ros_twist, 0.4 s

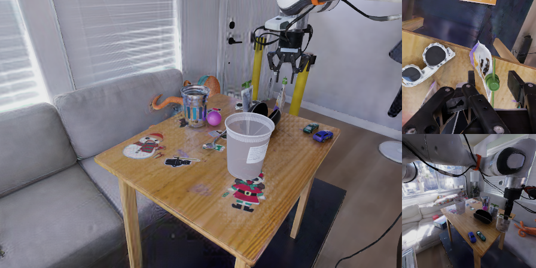R 578 -312 123, -3 1 -100, -97 -22 2, 45. Camera 328 593 433, 48 -71 -52, -83 -56 1

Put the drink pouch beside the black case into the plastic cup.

twist: {linear: {x: 0.001, y: 0.001, z: -0.024}, angular: {x: 0.00, y: 0.00, z: 0.00}}
gripper: {position: 0.045}
